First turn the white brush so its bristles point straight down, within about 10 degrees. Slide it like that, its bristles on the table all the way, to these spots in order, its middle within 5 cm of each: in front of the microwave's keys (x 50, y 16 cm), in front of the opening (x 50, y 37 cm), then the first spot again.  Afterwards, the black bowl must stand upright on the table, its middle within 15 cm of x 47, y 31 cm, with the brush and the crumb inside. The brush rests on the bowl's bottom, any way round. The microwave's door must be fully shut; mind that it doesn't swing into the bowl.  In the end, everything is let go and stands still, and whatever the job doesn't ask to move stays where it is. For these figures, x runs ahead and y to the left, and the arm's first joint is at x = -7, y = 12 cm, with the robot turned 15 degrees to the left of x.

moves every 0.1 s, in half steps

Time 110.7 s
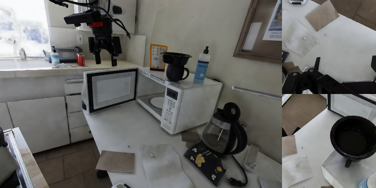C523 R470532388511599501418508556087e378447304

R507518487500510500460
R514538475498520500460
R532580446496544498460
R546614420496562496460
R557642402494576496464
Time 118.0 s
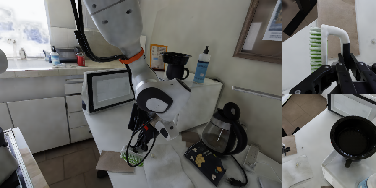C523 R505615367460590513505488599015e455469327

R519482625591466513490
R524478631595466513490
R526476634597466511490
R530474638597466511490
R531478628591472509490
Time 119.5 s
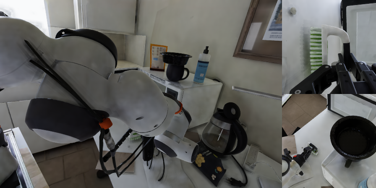C523 R507621415438526574488404524015e475523312

R535496508512506495490
R533496508510504493490
R531496508510504493490
R531496508510504493490
R531496508508504493490
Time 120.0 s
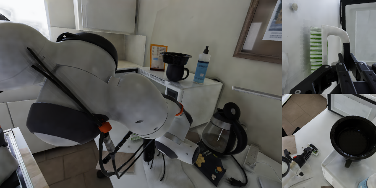C523 R508621415438525575487403522015e475525312

R527496506508504495490
R518496505506504498490
R508496503
R500494502
R496494500
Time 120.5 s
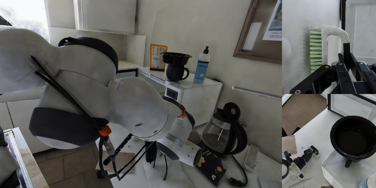C523 R512622416440524577486403519015e475526313

R496494500
R496494500
R496494498
R496494498
R496494498
R496496496
R496496496
R496496496
R496496496498498500521
R496496496498498500521
R496496496498498500521
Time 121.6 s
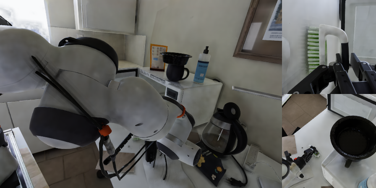C523 R512621416440524577486403519027e475526313

R496496496498498500513
R496496496
R496498496
R496500498
hold
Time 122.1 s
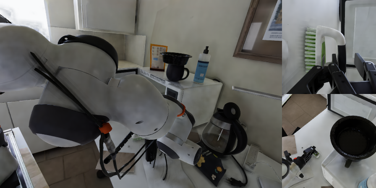C523 R511621416440524576486403519036e475525313

hold
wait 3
R513496485
R526490470
R537484457
R545476451498502498500
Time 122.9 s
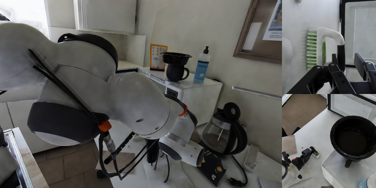C523 R513620412439525576485403520036e475523313

R539472461481502485500
R528470472464502473500
R515466483445502460500
R497462488430500451500
R483468489430498451500
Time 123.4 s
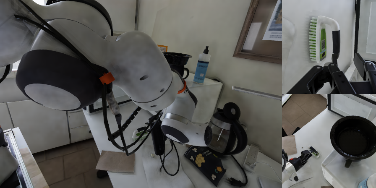C523 R520614410449551569470414541036e473506315

R475476488434496453500
R473490488430498451500
R473502488426500447500
R472508496422500442500
R470504506421498440500
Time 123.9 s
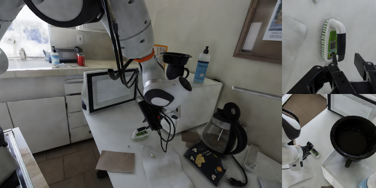C523 R518613410470588536448453572036e462480332

R471500512428498443500
R475498516436500446500
R481500511453500459500
R484506505468500470500
R490514499483498483500
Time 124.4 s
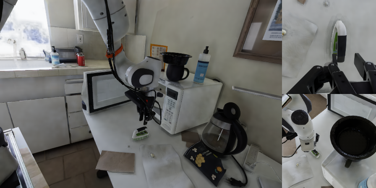C523 R514610413496600502442496581036e448469352

R496518494491498491500
R496520496496498496500
R494520502
R489520509
R487520511
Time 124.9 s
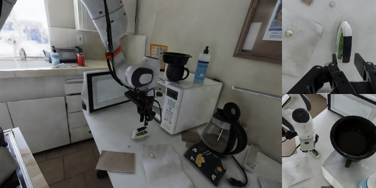C523 R515610410499600499442500582036e447468354

R487518513
R491516513
R497514510
R500510506
R504506502
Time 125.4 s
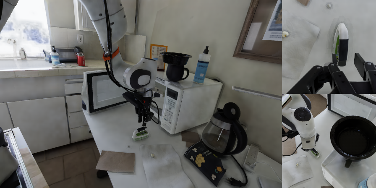C523 R513613412499600499441500581036e447469354

R506502502
R506498502
R506498502
R506498502
R504498502
hold
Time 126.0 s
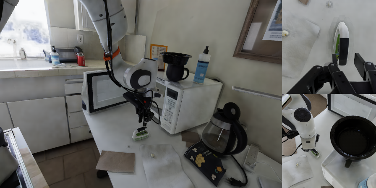C523 R514612412499600499441500581036e447469354

hold
hold
hold
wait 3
R500524500500502500518
R500550504500508500518
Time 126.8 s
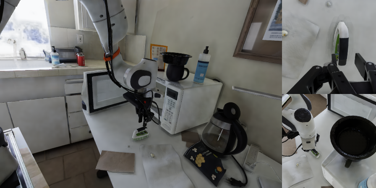C523 R513614412499600499442500581042e448471355

R502580506500508500515
R507600508502508498506
R509596507502506496500
R510584505
R512564505
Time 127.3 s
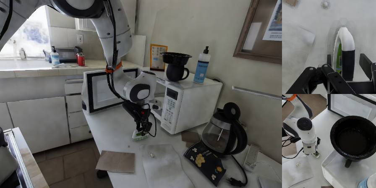C523 R512629412497600500445498583053e454479358

R513548507
R513528507
R512514505
R510504503
R510500501
